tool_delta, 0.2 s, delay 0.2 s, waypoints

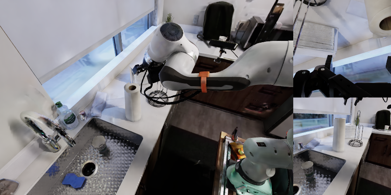R -13 428 622, -26 80 54, -88 3 -47, 88. Camera 805, 0 71 70, 100 0 0

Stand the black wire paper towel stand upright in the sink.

R460404513490525486501
